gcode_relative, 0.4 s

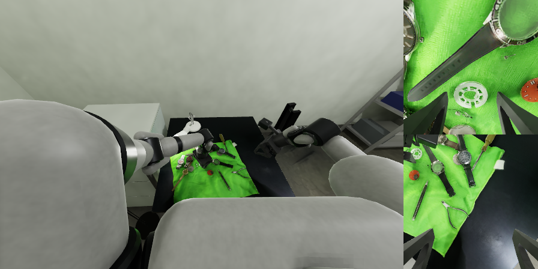R 442 -222 208, 38 35 -86, 67 -74 0, 89. L 474 58 13, 0 0 -100, -83 -55 0, 55. Base. Camera 63 62 674, 70 0 -71, -1 -100 0

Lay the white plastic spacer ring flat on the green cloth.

T2 G91 G1 X0.7 Y-1.5 Z-1.4 A0.0 B-0.1 C-0.1 S55.3
